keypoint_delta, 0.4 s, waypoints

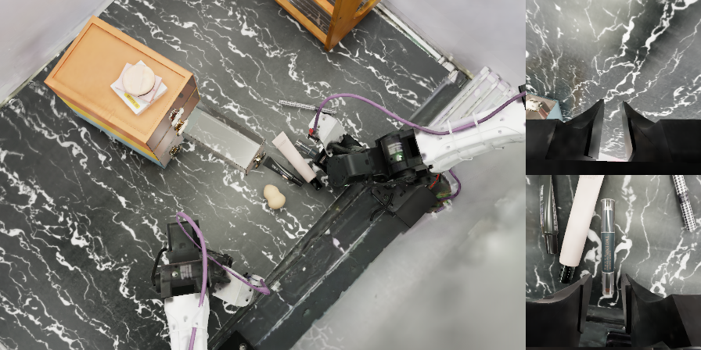R 150 1228 286, -50 79 36, 57 -1 82, 38. L -139 1174 72, 11 98 14, -31 17 -94, 22. Camera 1264, 0 98 20, 100 0 0

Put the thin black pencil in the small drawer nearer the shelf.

R498525500501498506495497499 L500500500502499504499501496
